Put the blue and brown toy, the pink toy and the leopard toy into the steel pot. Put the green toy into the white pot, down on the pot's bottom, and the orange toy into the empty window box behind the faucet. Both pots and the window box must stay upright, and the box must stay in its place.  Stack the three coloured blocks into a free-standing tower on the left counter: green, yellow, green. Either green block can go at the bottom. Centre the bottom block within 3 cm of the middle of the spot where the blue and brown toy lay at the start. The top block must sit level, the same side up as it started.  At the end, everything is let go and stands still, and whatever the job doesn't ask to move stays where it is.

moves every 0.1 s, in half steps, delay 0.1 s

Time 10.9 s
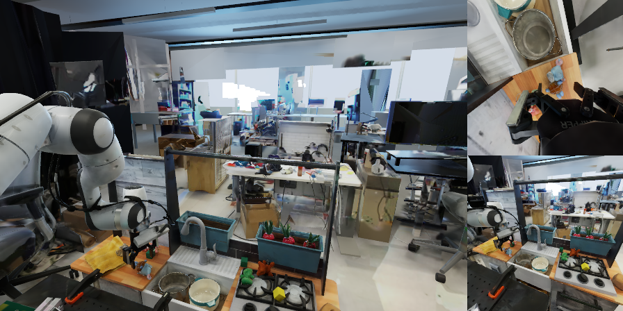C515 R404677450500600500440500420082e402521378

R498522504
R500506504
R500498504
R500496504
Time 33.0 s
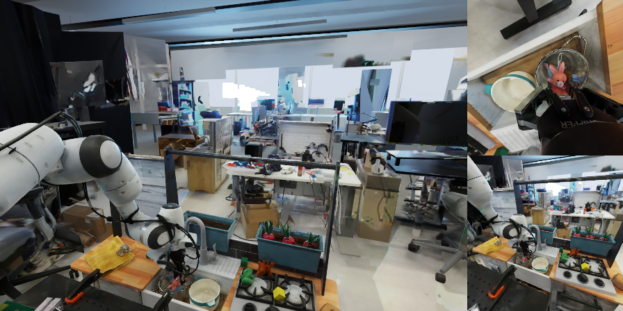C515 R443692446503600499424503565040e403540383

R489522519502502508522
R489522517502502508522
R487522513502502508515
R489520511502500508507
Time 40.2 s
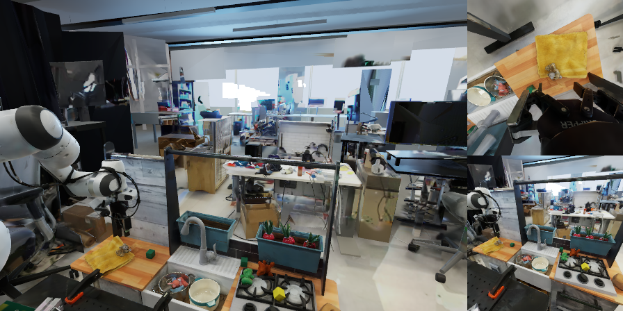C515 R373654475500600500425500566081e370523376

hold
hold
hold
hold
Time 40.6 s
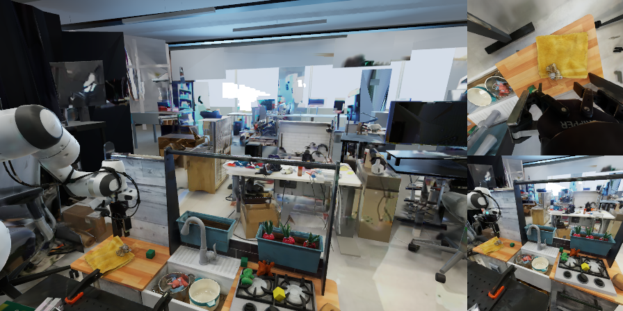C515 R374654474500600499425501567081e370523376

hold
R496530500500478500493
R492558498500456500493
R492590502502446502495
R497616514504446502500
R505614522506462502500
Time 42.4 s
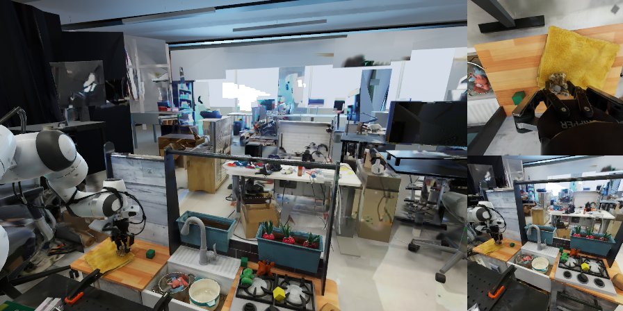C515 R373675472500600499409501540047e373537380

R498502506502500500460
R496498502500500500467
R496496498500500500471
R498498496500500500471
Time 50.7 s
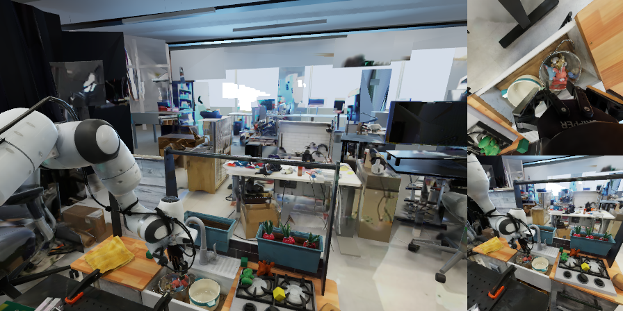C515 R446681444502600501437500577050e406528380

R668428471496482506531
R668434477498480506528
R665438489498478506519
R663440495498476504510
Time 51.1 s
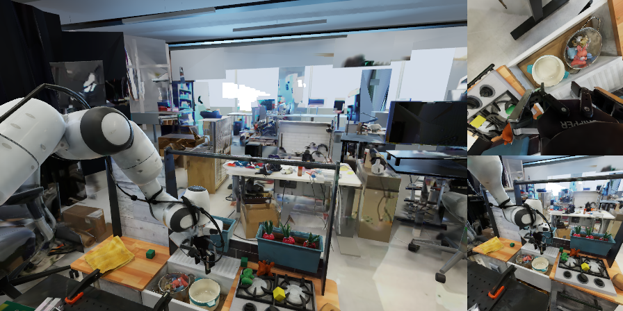C515 R475668438501600500432501573080e419522374

R664440499498476504500
R660442501498478504500
R658444503500480504500
R632458505500484504500
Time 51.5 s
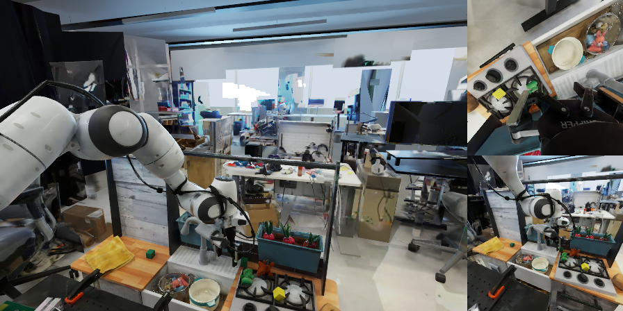C515 R496658436501600500427501568082e429521370

R606474508500486502500
R573494512498488502500
R549506517498490502500
R527514518498490502500
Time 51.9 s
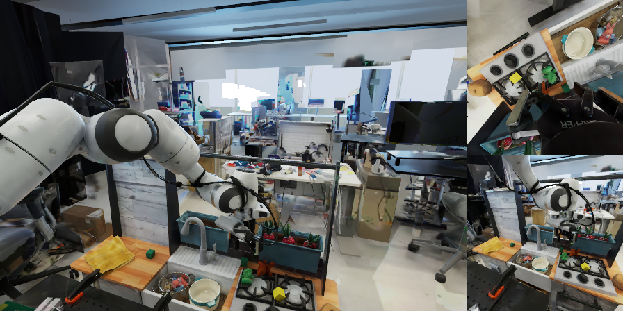C515 R513651434500600501424500565082e436523367

R517516515498492502500
R511516513498492502500
R509514511498492502500
R510512509498492502500
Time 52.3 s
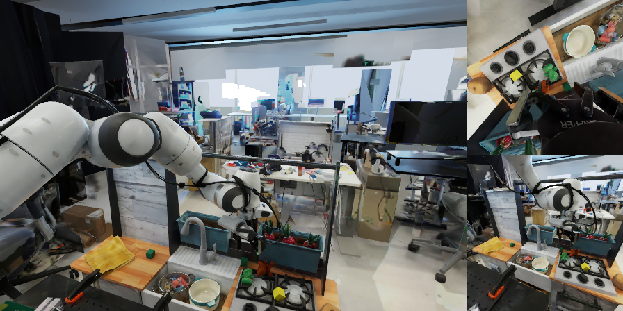C515 R514651435500600501424500565082e437525367

R510512509498492502500
R512510509
R511506511
R508500508
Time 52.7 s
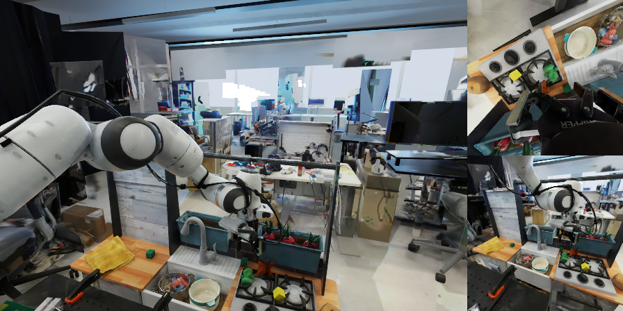C515 R514653435499600499422500563082e438527367

R504498506
R500496504
R498496502
R496496500
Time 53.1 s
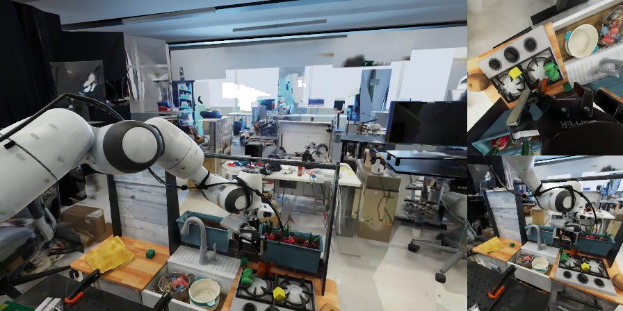C515 R515653436500600500421500562082e438529367

R496498498
R496498498
R496498498
R496498498
R496498498
R496498498
R496498498
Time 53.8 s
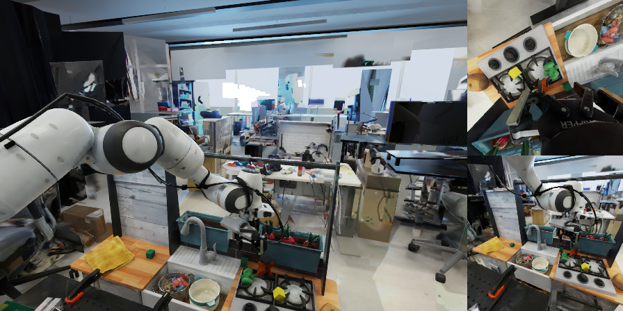C515 R515653437499600500422500562082e438529367

R497528488
R495558480500498500500
R499590482
R506612492
R510606505504498496500
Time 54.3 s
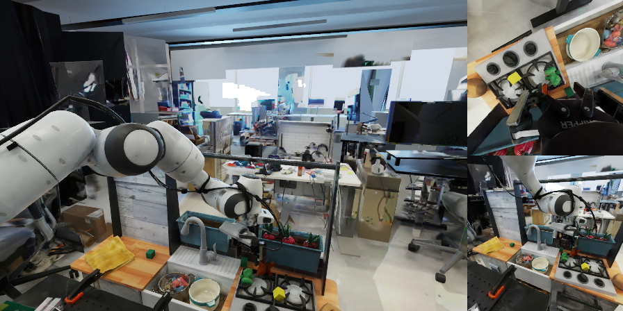C515 R514659433498600498422500562082e439531368

R513592515506498494500
R513568521506498494500
R511548521506498494500
R511530523508500496500
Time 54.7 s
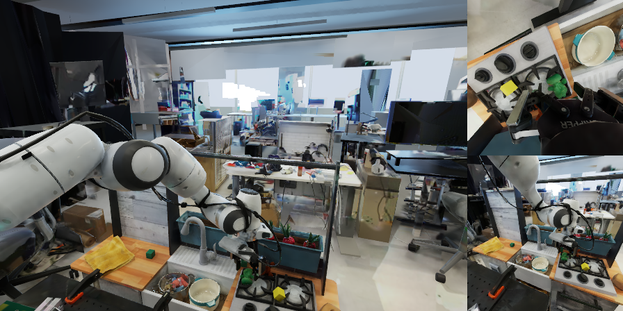C515 R513672430498600496421501561082e440539369

R511518523508500496500
R513510523508500496500
R513508521508500496500
R511510521506500496460
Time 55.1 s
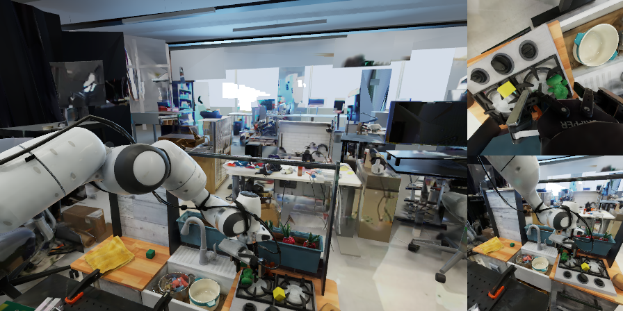C515 R513673431498600497421501561082e441541369

R511510521506500496460
R509510517506500496460
R507510510504500498460
R504506504502500498460
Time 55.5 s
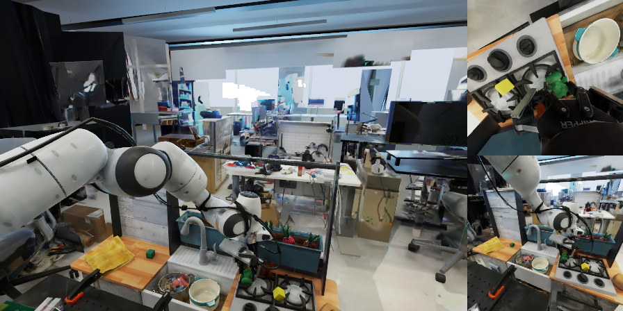C515 R514675433499600500421500562049e441542368

R502502502500498500460
R500504496498500500460
R498504496498500500460
R498504496498500500460
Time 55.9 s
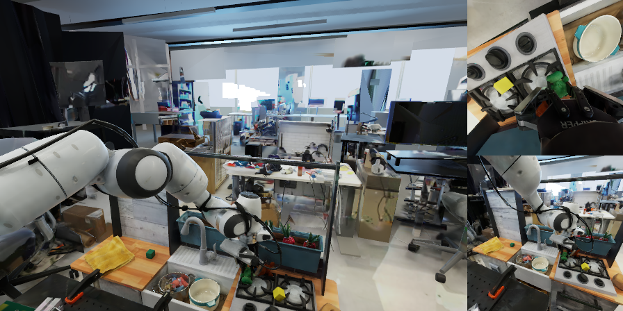C515 R515674434500600500421499561042e441542368

R498504496
R498504496
R498504496
R498504496
R498504496
R498504496
R498504496
R498504496
R498504496
R498504496
R498504496
R498504496
R494482496
R492462496
R458456496498496500490
R426448496
R374456495498492500490
R336464493498492500490
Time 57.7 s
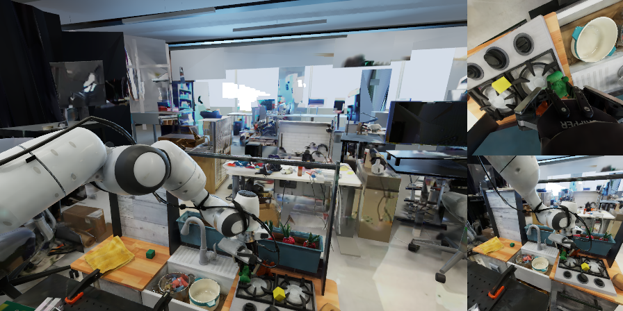C515 R511673435500600501420499560041e439540369

R314484488498490500490
R309498481496492500490
R329524476496494500490
R351546476498496500490
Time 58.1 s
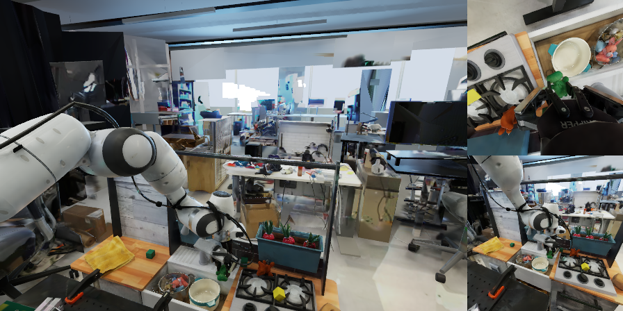C515 R487676438500600501416500554041e430532373

R399568476
R441586479500500500490
R479584483
R501576490
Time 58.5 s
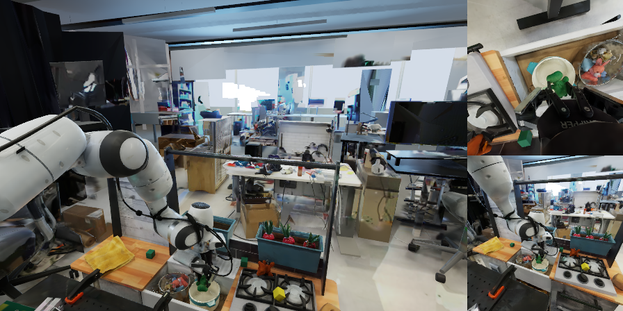C515 R470688435499600499413500550041e425535376

R508556502
R509540511
R507524512
R507514512
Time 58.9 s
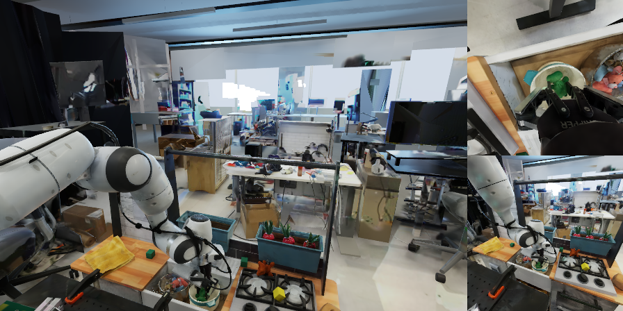C515 R469699433500600499413501550041e425544377

R505504512
R503496510
R504490508502504500522
R502488506502504500522
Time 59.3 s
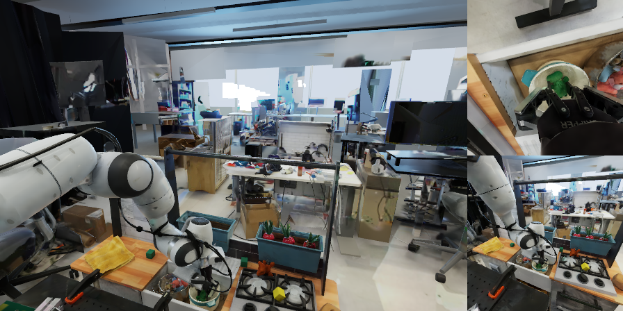C515 R470701434500600499413500550041e426547377

R502488506502504500522
R502488504500504500515
R502490504500504500506
R500490502
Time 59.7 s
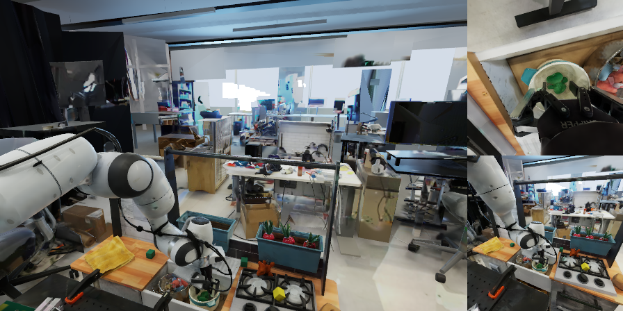C515 R470701435500600500413500550063e426547377

R500492498
R498492496
R498492496
R498492496
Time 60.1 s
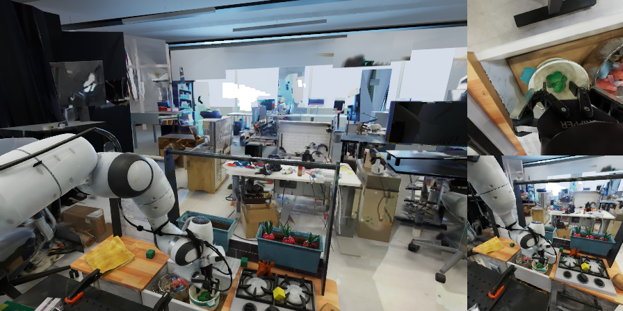C515 R470701435500600500414500551063e426547377

R498494494
R498496494
R496498492
R496498492
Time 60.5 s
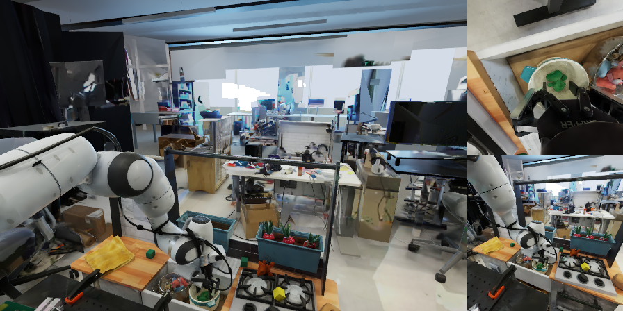C515 R470700436500600500414500551063e426546377

R498498494
R498498496
hold
hold
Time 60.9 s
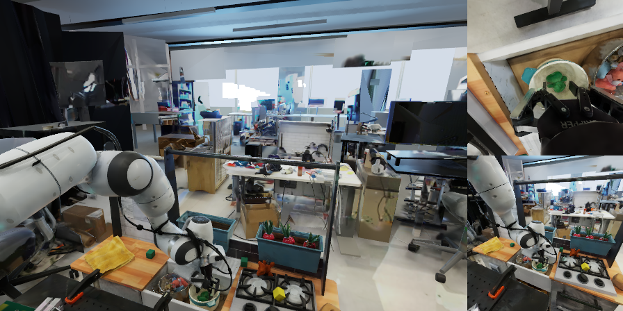C515 R470700435500600500414500552063e426546377

hold
hold
hold
hold
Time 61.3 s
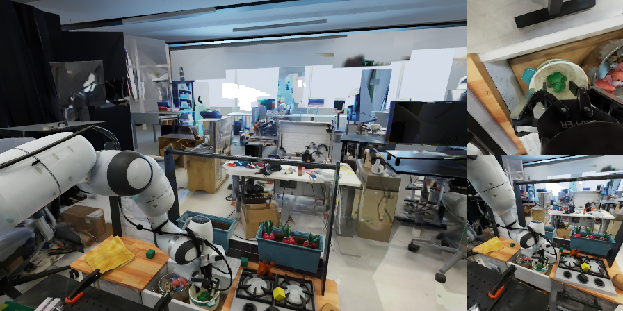C515 R470700435500600499414500551063e426545377

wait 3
R502476500504498496500
R502450502508498492500
R520410503519494481500
R536376502528490472500
R570366496534486462500
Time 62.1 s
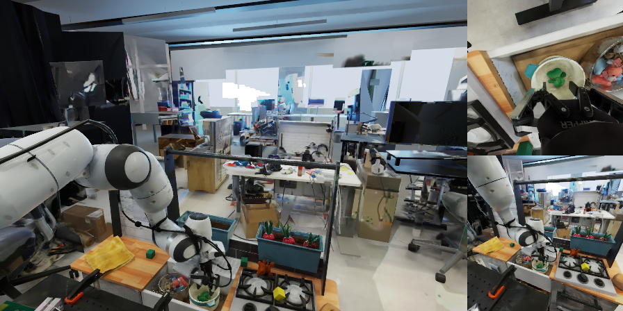C515 R472693436505600504414502551063e425540377

R595368489538482458500
R617380485536482460527
R631394485534484464527
R639402492523486475524
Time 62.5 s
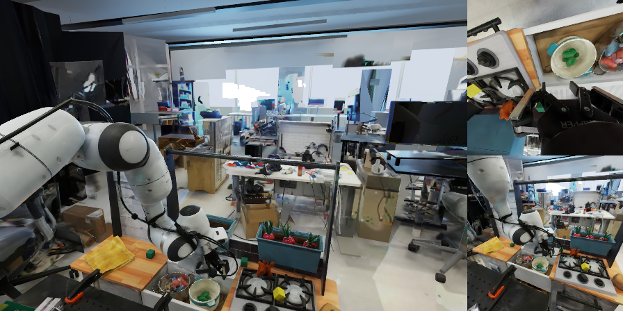C515 R490673436527593524413513547075e429527372

R640404500515490487515
R638404508508492492506
R633404515506492496500
R607422520504490500500
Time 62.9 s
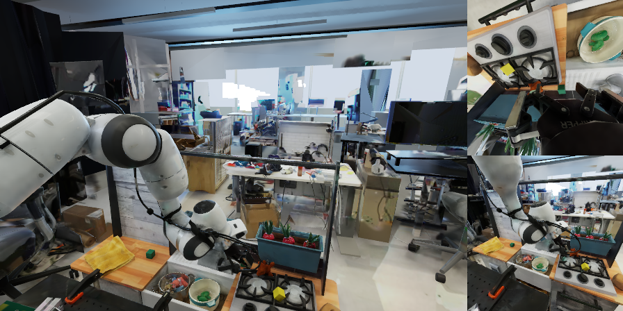C515 R509662433532590528414516548089e438522365

R585438521504490500500
R559460519502492500500
R541476518502492500500
R523490519502492500500
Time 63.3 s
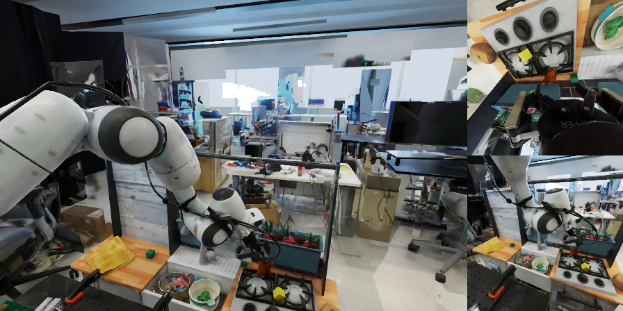C515 R522652433532590529413515547089e442519360

R513498517502492500500
R509500515502492498500
R509500515502492498500
R511500513502492498500
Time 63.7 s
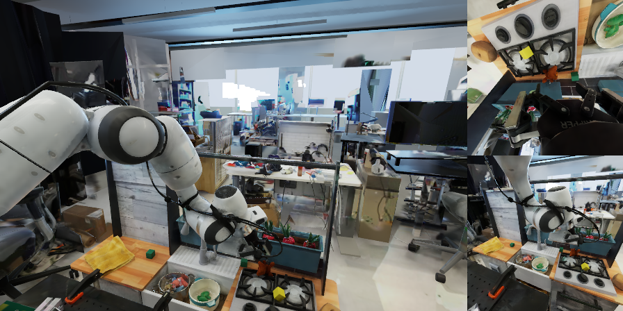C515 R523651434532590529413515547089e443519359

R511500513502492498500
R511502511502494498500
R510504509
R506506506
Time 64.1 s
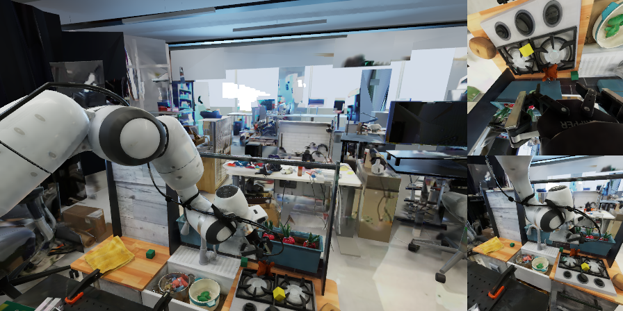C515 R524650435531590531412515545089e444519359

R502508506
R500506504
R500504502
hold
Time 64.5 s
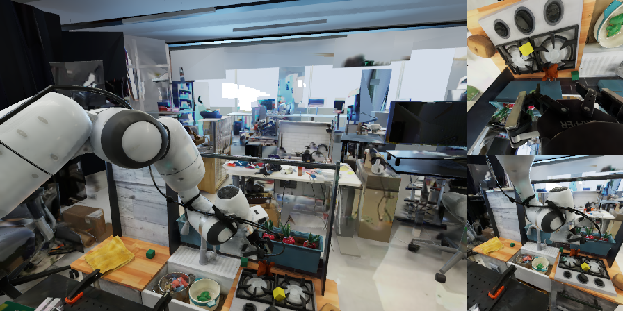C515 R524651435531590531412515544089e445520358

hold
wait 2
R516526505498498498500
R532554510
R549586523498496498500
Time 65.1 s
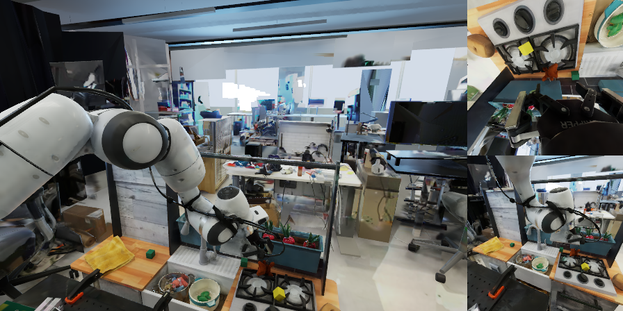C515 R524652436531590531411515544089e445522359

R560610531498494498500
R556606533
R548592535
R532566528
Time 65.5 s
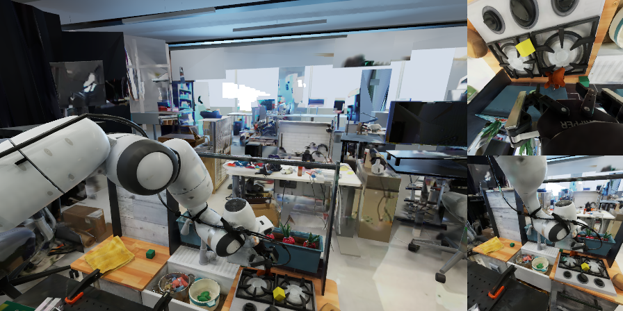C515 R531667438531590531411517542089e449536361

R521546523
R511524517
R507512510
R504504506
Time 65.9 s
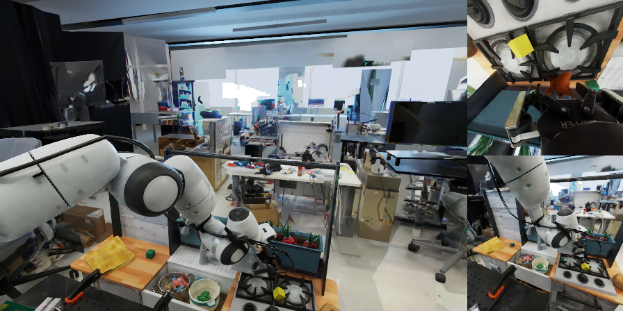C515 R534672441532589532411517542089e450545361

R502502504
R500502502498500502460
R498502500498500502460
R498504500498500502460
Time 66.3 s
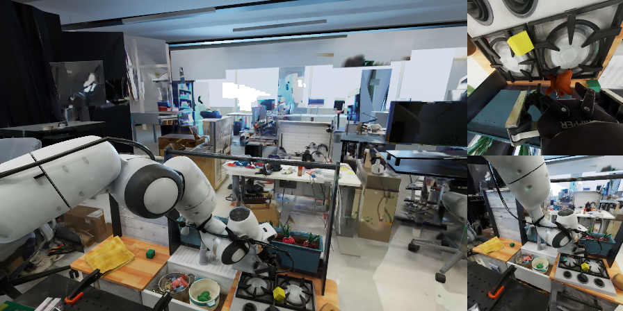C515 R534672441532589532411517541077e450545361

R498502500498500500460
R500502500498500500460
R500502500500500500460
R500500500500500500460
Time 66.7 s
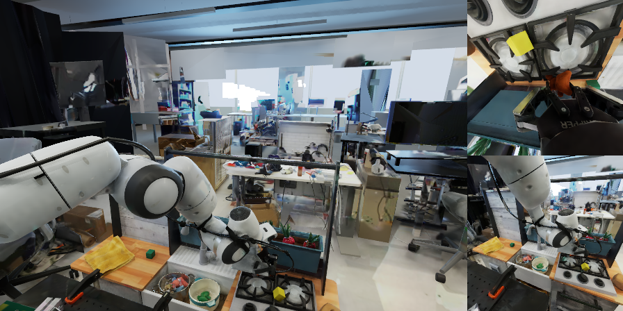C515 R534672441531590531410517541043e450546361

R500500498500500500460
R500500500500500500460
R500500500500500500460
hold
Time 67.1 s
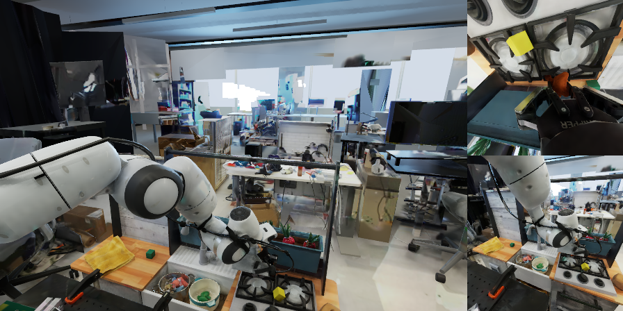C515 R534672441531590531410517541039e450545361

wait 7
R492478492502502502490
R485456485504506506490
R468410470509512515490
R446368455515520525490
R425332450516522529490
R405312449516522529490
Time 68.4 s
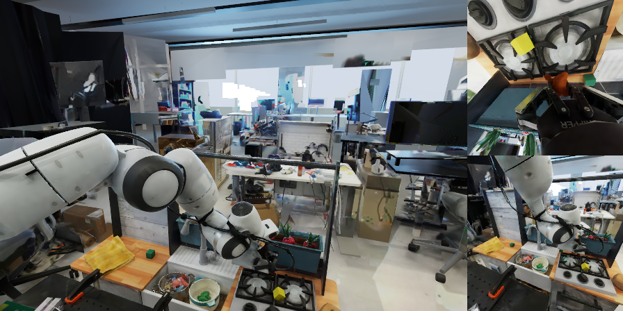C515 R533664440528590534412510546039e451537358

R375320477509514523490
R350338504503508516490
R336370539499506512490
R334396565498506508490
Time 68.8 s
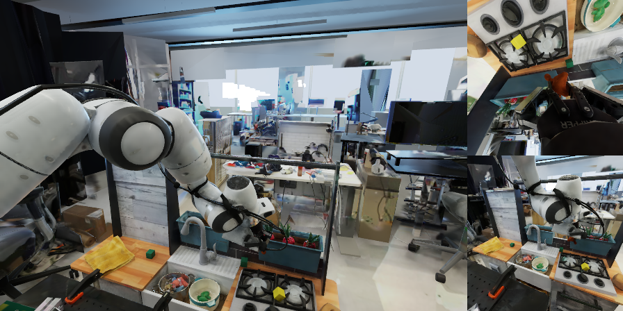C515 R522640442523589538414500551038e447515353

R345424581498506506490
R361442592498508504490
R376462599498508504490
R390476604498508502490
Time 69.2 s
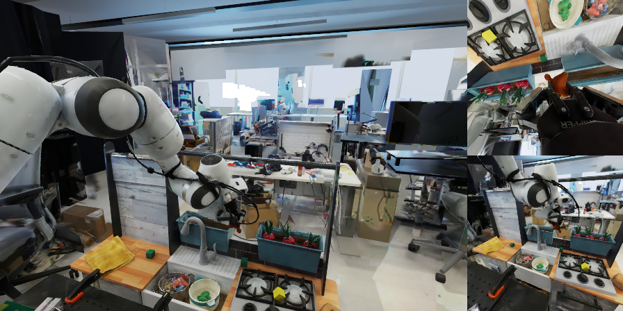C515 R496628460520590538414498550038e430506360

R417488595500508502490
R439500585500506500490
R469510560500506500490
R488514543500506500490
